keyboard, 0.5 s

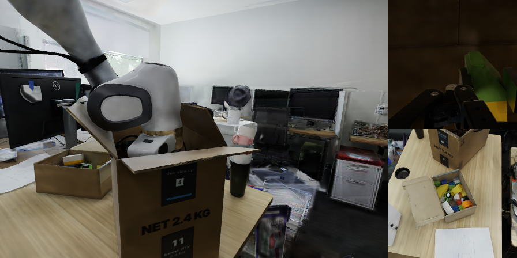R -44 303 435, 9 100 2, 91 -9 41, 32. Camera 382, 1 20 98, 100 -5 0

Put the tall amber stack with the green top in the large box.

> x32
